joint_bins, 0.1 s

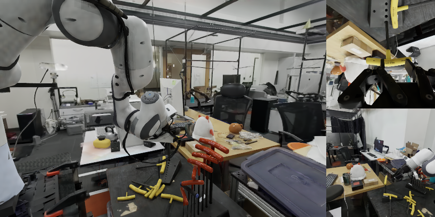R joints -40 55 34 -122 -42 199 -24, 647 93 230, 53 46 -71, -65 76 0, 46. Camera 168 -569 551, 56 80 -20, 82 -58 -1

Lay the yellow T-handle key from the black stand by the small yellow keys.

131 136 128 137 128 126 126 132
